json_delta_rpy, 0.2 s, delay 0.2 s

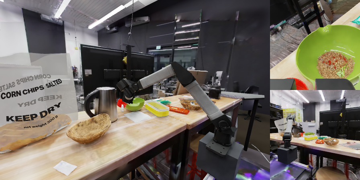R 542 200 97, 78 -51 -36, -62 -72 -32, 2. Camera -103 616 327, 78 -60 -17, -60 -80 3

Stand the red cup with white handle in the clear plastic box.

{"arm": {"position": {"x": -9.4, "y": -40.5, "z": 11.0}, "rotation": {"roll": -1.7, "pitch": 0.7, "yaw": 2.0}, "grip": 0.00}}
